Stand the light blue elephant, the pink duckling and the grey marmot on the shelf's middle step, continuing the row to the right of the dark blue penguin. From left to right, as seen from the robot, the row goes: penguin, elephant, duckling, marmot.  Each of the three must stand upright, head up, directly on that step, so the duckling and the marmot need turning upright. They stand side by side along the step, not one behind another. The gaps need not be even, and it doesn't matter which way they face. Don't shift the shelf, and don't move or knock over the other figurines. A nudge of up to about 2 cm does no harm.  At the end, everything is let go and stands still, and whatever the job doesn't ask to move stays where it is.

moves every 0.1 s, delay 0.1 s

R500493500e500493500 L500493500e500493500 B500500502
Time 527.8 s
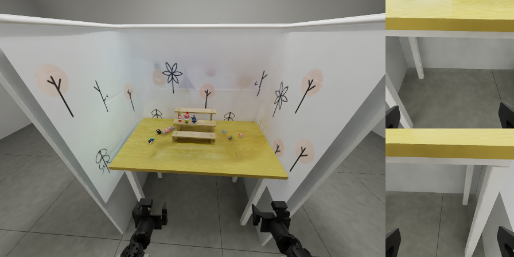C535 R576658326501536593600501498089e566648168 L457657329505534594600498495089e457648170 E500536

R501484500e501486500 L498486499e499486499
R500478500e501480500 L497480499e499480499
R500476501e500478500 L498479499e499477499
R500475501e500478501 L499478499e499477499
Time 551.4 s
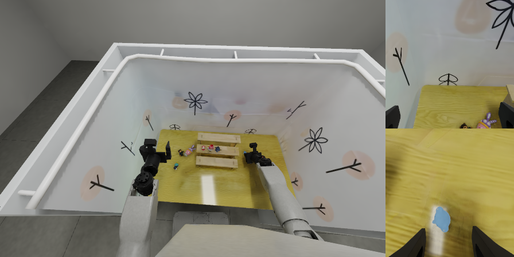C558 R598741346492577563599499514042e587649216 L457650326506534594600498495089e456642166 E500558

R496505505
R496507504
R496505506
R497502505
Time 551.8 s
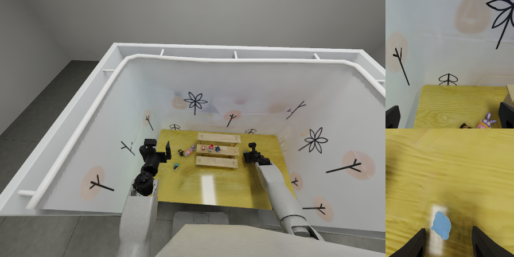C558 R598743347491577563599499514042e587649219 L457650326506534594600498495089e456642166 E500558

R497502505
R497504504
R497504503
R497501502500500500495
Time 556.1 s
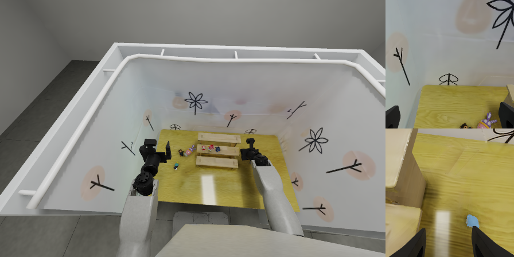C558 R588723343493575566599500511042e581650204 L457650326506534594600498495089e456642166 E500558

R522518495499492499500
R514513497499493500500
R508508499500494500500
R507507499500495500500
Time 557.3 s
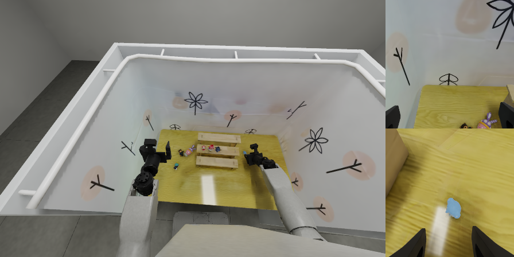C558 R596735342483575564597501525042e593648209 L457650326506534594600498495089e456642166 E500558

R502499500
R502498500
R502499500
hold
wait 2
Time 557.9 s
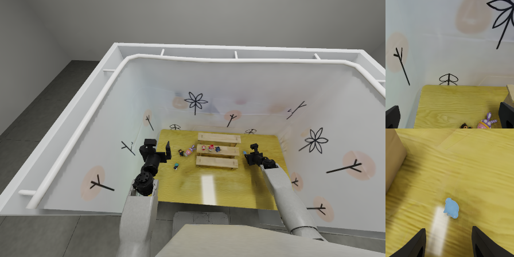C558 R596735342483575564597500525042e593648210 L457650326506534594600498495089e456642166 E500558

hold
R499502503500499500500
R499506506500497500500
R500510510499495500500
R502511513499493500500
R504505511500496499500
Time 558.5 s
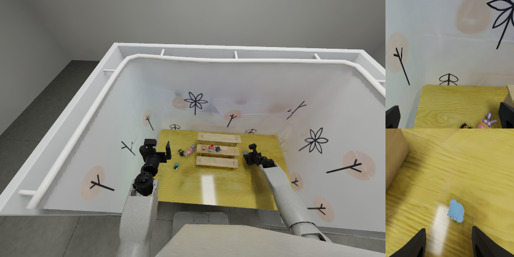C558 R595740344478576561595501532042e594648214 L457650326506534594600498495089e456642166 E500558

R504503510
R500505508501499500500
R498509506
R499506502
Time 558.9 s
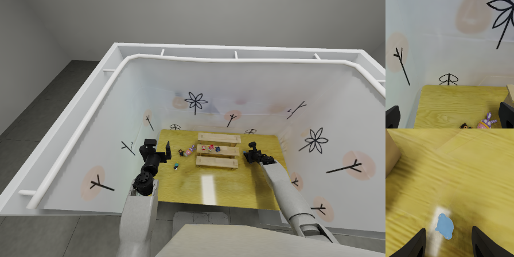C558 R597742347478576562594499534042e595647220 L457650326506534594600498495089e456642166 E500558

R498503503
R497503505
R495504507
R495503504
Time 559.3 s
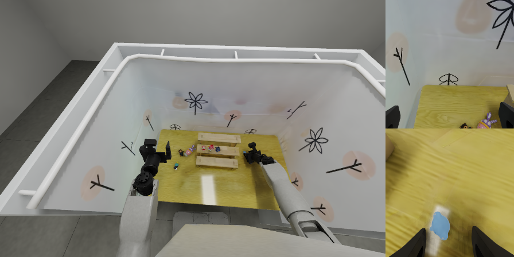C558 R598743348479576562594499534042e594647222 L457650326506534594600498495089e456642166 E500558

R495503503
R496504503
R497503502499500500495
R496499502500500500495
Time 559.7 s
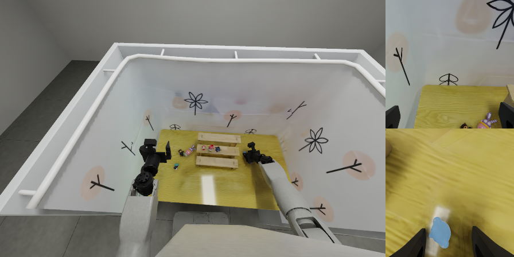C558 R597745349479576561594499534041e594647224 L457650326506534594600498495089e456642166 E500558

R497499501500500500492
R497500499500500501492
R497500499500500501492
R497499500500500500492
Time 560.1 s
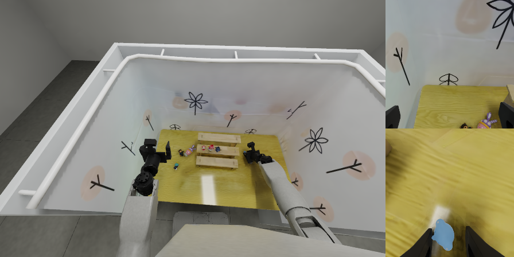C558 R597745349479576561594499534028e593647225 L457650326506534594600498495089e456642166 E500558

R498500499500500500492
R498500499500500501492
R499500500500500500492
R500499500500500500492
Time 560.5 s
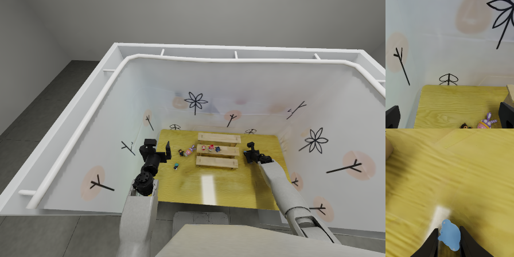C558 R596745349478576561594499534018e593647225 L457650326506534594600498495089e456642166 E500558

R500499500500500500495
R500499500500500500495
R500499500500500500506
hold
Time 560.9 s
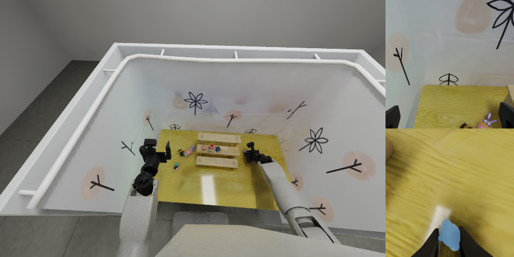C558 R596745349478576561594499534018e593647224 L457650326506534594600498495089e456642166 E500558

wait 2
R501491498
R502483496
R502469494501501500500
R503464487500503501500
R497457486501509501500
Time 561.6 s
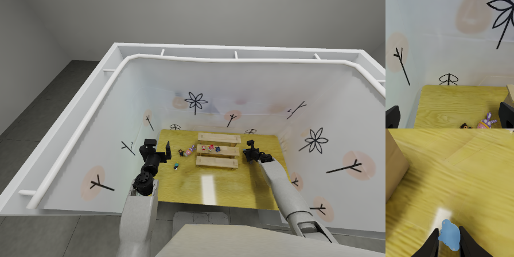C558 R594734349478575562594501533018e593648217 L457650326506534594600498495089e456642166 E500558

R487454487502513500500
R470455488503516501500
R451461488503517503500
R448476486501513504500
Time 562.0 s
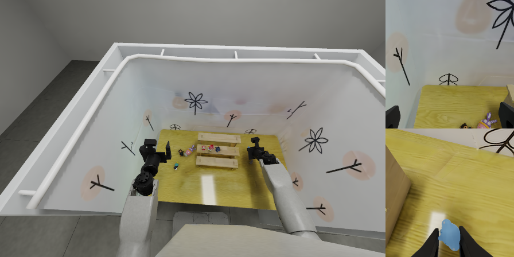C558 R589716346494573568599497512018e585650205 L457650326506534594600498495089e456642166 E500558

R453486487499509503500
R461490488498507501500
R476493492498505500500
R474494492499505500500
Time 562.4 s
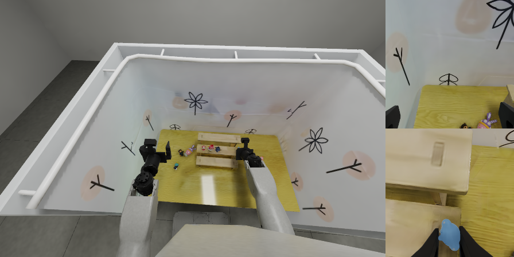C558 R572713342499574567600501501018e568651199 L457650326506534594600498495089e456642166 E500558

R469494492499506500500
R466493490498507500500
R468496491498504502500e484498493
R474499497499503501500e493498499
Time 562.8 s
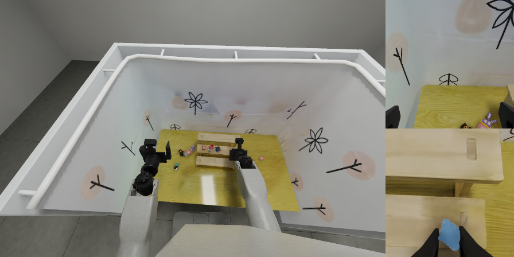C558 R560710339504575566600501493018e558651197 L457650326506534594600498495089e456642166 E500558

R486502501500503500500
R494503503500505498500
R487503502500504500500
R483500503e500500505
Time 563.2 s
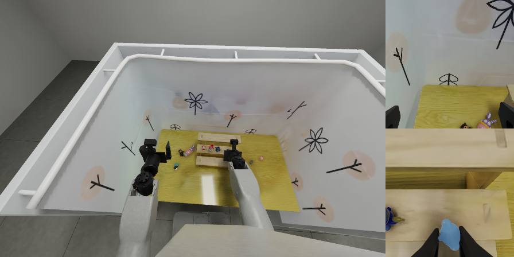C558 R556713338508576564599500489018e555650197 L457650326506534594600498495089e456642166 E500558

R489500505e511501507
R499502507
R512505508500502498500
R506504507
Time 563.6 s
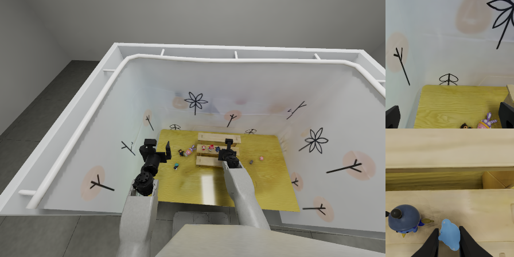C558 R552714340507576565599501488018e556651199 L457650326506534594600498495089e456642166 E500558

R500503507e513501510
R500502506e517501508
R500500505
R510499503
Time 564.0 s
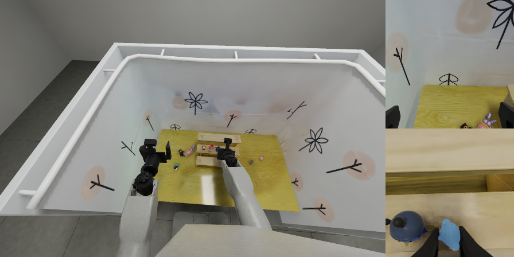C558 R550715342507576565599502488018e558651201 L457650326506534594600498495089e456642166 E500558

R506499501
R503499501
R502499501
R502499501
R502499501
R502498501
R502498501
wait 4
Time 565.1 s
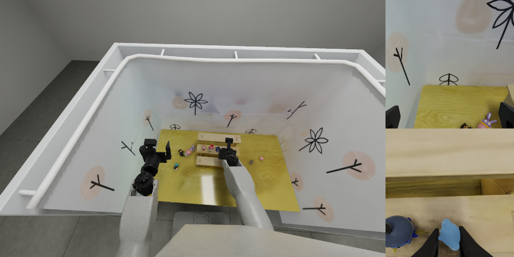C558 R551715342508576565599501487018e559651202 L457650326506534594600498495089e456642166 E500558

hold
R501502501
R501504502499501499500
R502505503
R501505503e509500506
R500504502e512500505
R499503501
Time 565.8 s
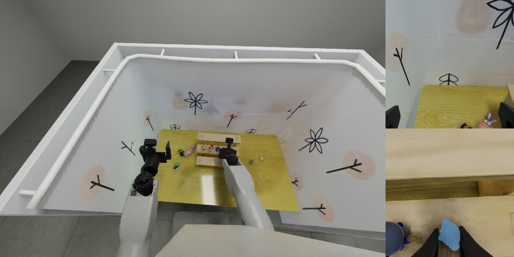C558 R551717343508576564599500487018e560651203 L457650326506534594600498495089e456642166 E500558

R502503500
R499503500
R498503500
R498502500e508499502
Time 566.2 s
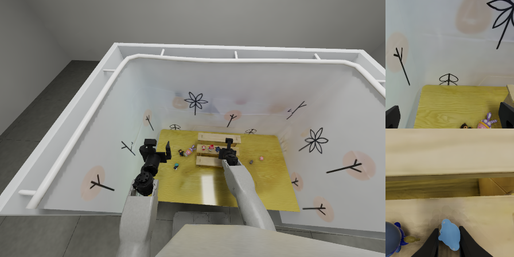C558 R553719343509576564599499486018e563651204 L457650326506534594600498495089e456642166 E500558

R497502500e509499502
R499503500
R499504499
R498505498
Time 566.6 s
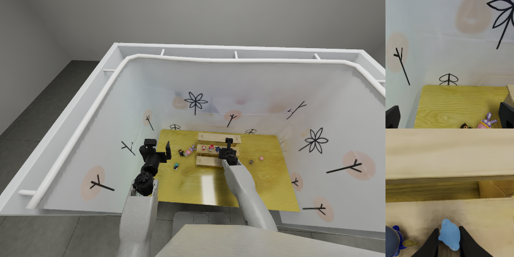C558 R553719344510576565599499486018e564652205 L457650326506534594600498495089e456642166 E500558

R498506498
R498507497
R500500500500500500500
R500500500
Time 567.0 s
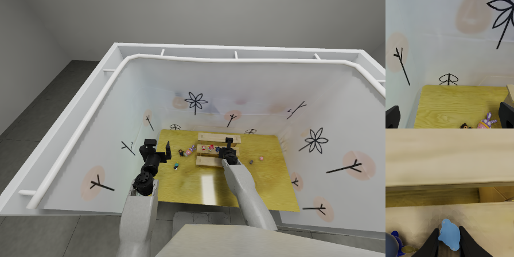C558 R553719345510575565599499486018e564652206 L457650326506534594600498495089e456642166 E500558

hold
hold
R498501498500500500514
R499501498500500500510
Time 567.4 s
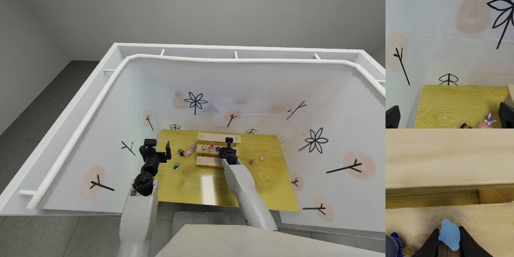C558 R553719345510575565599499486022e564652206 L457650326506534594600498495089e456642166 E500558

R498500499500500500506
hold
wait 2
R499493495
R499486490
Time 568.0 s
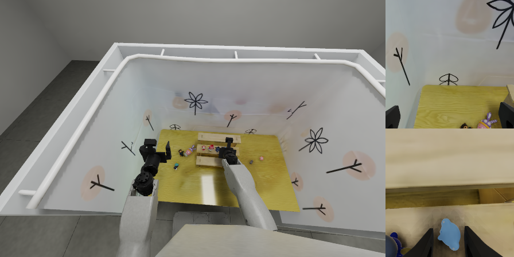C558 R553719345510575565599499485028e564651204 L457650326506534594600498495089e456642166 E500558

R499476481499499500500
R500471476
R520479482493494501500
R539491490488490501500e550497504
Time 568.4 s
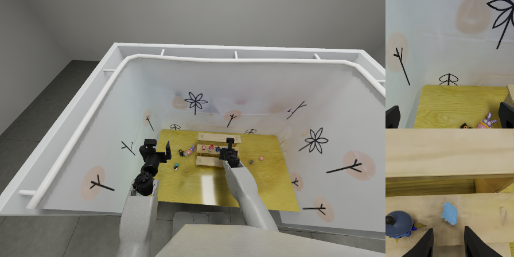C558 R551710337506578563599501490028e569651200 L457650326506534594600498495089e456642166 E500558

R559501502485489499519
R569501513485489497519e567493537
R552501515487492498512
R538501513489494498500e574480541
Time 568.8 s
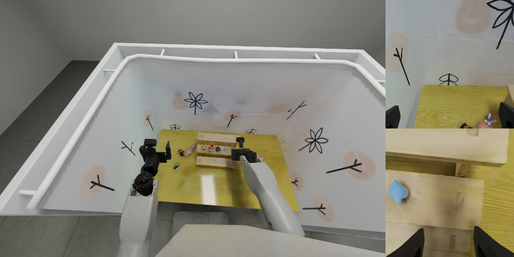C558 R572712338498589546600501503046e588649206 L457650326506534594600498495089e456642166 E500558

R532504507488495498500e581471544
R536506505485496498500e585462551
R549508505482498496500e588452560
R562509505479500495500e587443568
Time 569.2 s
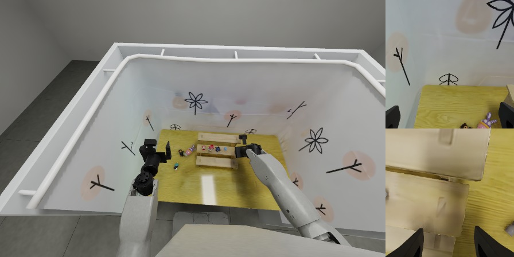C558 R574716337494594534600503508046e608642218 L457650326506534594600498495089e456642166 E500558

R574507510478505495500e580438574
R583507511476510495500e569435576
R588511508475518496500e553442568
R591514505474525497500e538450560
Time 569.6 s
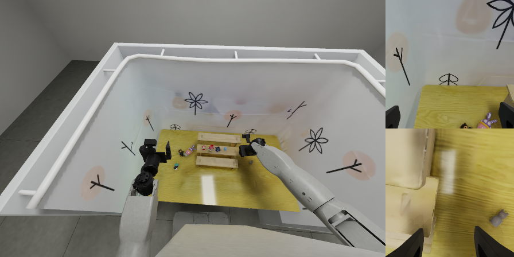C558 R585719338496598517600504505046e623632232 L457650326506534594600498495089e456642166 E500558

R593515505476533499500e524462550
R591514506479538499500e513472541
R583513506483541500500e504481532
R567513504487540502500e498489524
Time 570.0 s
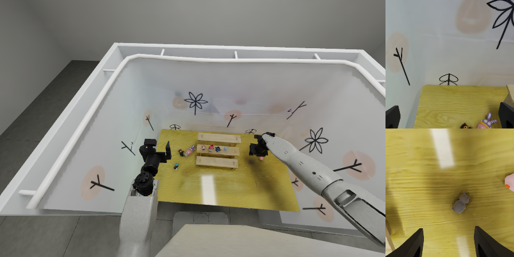C558 R609725337497600495595502468046e628625244 L457650326506534594600498495089e456642166 E500558

R546515501492534503500
R531516500495526502500
R512518496497517502500
R500518497498511503500
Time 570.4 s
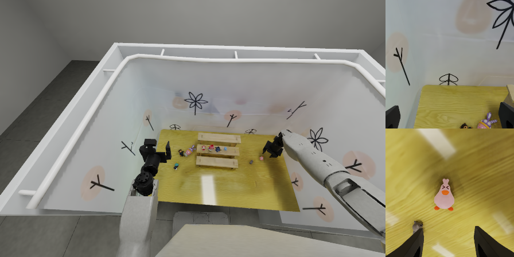C558 R627731337491599489575499433046e627623249 L457650326506534594600498495089e456642166 E500558

R496509500499505502500
R496502501
R498499501
R498498503
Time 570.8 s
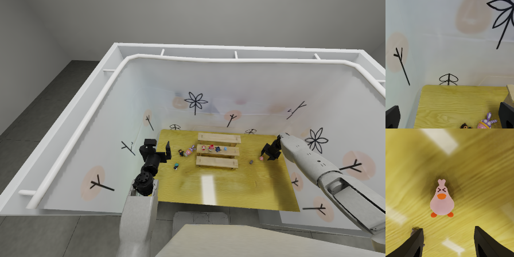C558 R625735336489599488572500431046e623625250 L457650326506534594600498495089e456642166 E500558

R499498502
R499497502
R499498502
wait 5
R500502500
R500505500
R500505501
